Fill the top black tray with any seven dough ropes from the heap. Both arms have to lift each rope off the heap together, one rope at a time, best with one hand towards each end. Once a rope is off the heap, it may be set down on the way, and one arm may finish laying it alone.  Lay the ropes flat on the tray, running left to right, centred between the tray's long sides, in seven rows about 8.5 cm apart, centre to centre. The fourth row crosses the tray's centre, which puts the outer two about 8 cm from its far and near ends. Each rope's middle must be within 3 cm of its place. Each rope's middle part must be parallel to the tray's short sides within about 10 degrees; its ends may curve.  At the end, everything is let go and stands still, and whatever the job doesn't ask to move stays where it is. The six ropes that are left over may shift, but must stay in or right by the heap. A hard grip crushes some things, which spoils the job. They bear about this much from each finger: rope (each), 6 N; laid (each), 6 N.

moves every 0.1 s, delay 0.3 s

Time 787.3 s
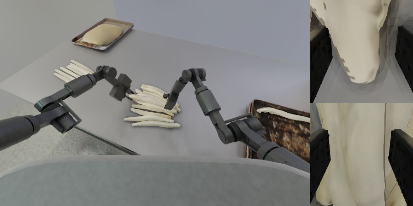C554 R518691382477596514534495594040e572626303 L455698407536591518461532414041e396609322 E500554

R500502500e504499503 L501502500
R500502500e505499504 L501502501
R500502501 L501502501
R500502501 L501502500
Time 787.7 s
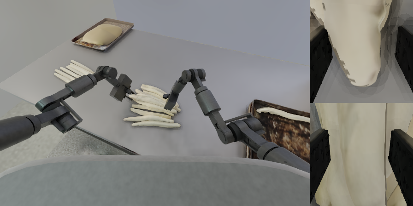C554 R517692381477596514534495594040e573626303 L455699407536591518461532414041e397609322 E500554

R500502500 L501502500
R500501500500500500486 L501502501500501500481
R500500500500500500486 L501501500500501500481
R500500500500500500494 L501500500500500500493
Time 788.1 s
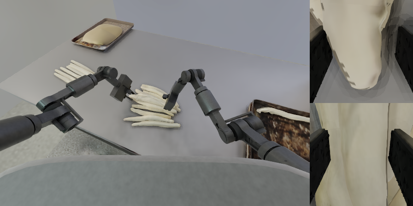C554 R517692382477596514534495594040e573625303 L455700407536592518460532414041e398608322 E500554

hold
hold
hold
hold
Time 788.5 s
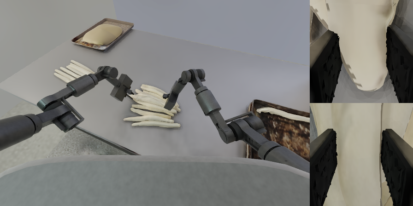C554 R518692383477596515534494594028e574625304 L456699408536591518460533414026e399608322 E500554

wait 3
R499495500 L500494499
R499489500 L501488499
R500488500 L502487500
R500487502 L503488500
R501487502 L503488500
R502488503500499500500 L504487500501499500500
R504488503 L505487500
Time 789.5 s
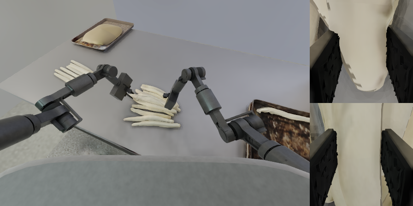C554 R518688382478597513534495594028e574624304 L456695407536592518460532414026e397608322 E500554

R505488503501499500500 L504488500501499500500
R506489503501498500500 L505488500
R507489503 L506488500501499500500
R507489504501499501500 L507489500501498500500
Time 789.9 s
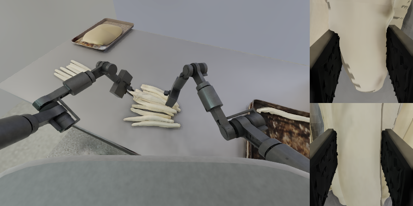C554 R520683383478597513533495594028e575623306 L458689408536591520462534414025e395608322 E500554

R507490504501498501500 L507489500
R508490504 L507490499500499501500
R508489504501498500500 L507489500501498501500
R508490504 L508488500
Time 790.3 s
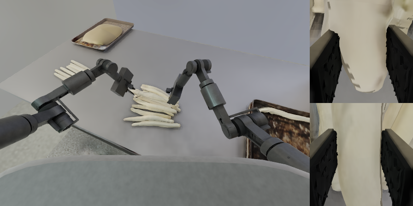C554 R523679384477596514530494595028e577622307 L460684408535591521463534414025e394608322 E500554

R508490503501499501500 L508489500501499500500
R508489503501498501500 L507489500501498500500
R508490504 L507489500
R508490504501499500500 L507489500501499500500
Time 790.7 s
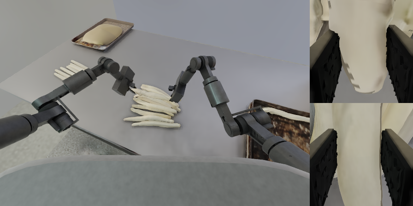C554 R526675385476596514528493596028e579622309 L463680407534591523465535413025e395607323 E500554

R508490503 L508489500
R508490503501499500500 L508489500501499500500
R508489503 L507489501
R504494502 L504494501
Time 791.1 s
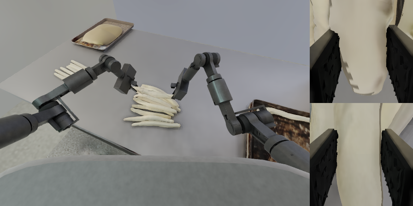C554 R529670387475596515526491596028e581621310 L467675407534591524467536413025e395607323 E500554

R501499501 L501498500
hold
hold
hold
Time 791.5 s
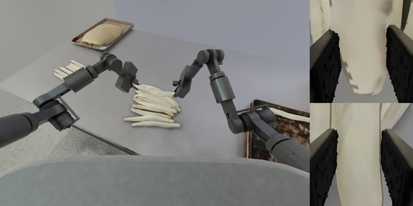C554 R531668388475596516526491596028e583620310 L469673407534591525468536413025e397606324 E500554

hold
B499497497
B497492494
B495487492
B494483492
B493482490
B494482489
B494482489
B494482489
